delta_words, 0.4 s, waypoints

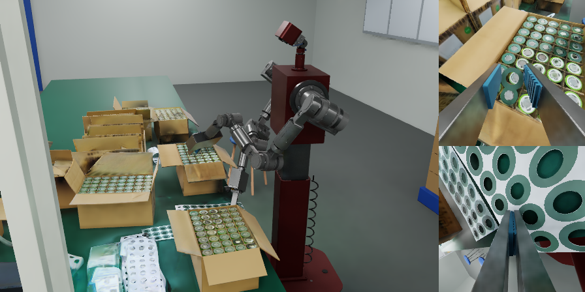R 60 901 1676, -22 85 -47, 28 52 81, 0. L -121 711 1873, -43 68 59, 80 -1 60, 29. Camera 917, 0 34 94, 100 0 0

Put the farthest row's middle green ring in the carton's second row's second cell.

R right 2 down 2 away 2 tipaway 1 L left 1 down 26 away 20 tipaway 0 close 5
